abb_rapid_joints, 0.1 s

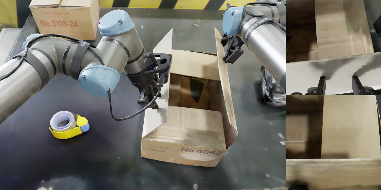R joints -86 -109 -82 -76 110 -78, 639 -325 247, 5 37 -93, 99 -14 -1, 87. L joints -110 -94 -100 -70 69 83, 425 -69 255, -5 -39 -92, -97 23 -5, 45. Camera 3 0 855, 59 -4 -80, -2 -100 3
T_ROB_R: MoveAbsJ [-86.1,-108.8,-82.0,-75.9,110.4,-78.0], vmax, fine, tool0;
T_ROB_R: g_MoveTo 87.4;
T_ROB_L: MoveAbsJ [-110.1,-94.1,-99.9,-69.9,69.1,82.6], vmax, fine, tool0;
T_ROB_L: g_MoveTo 44.5;

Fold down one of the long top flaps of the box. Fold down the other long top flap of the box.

T_ROB_R: MoveAbsJ [-84.3,-108.8,-83.2,-74.3,108.7,-71.9], vmax, fine, tool0;
T_ROB_L: MoveAbsJ [-111.9,-95.9,-99.3,-68.8,70.6,84.4], vmax, fine, tool0;
T_ROB_L: g_MoveTo 44.8;
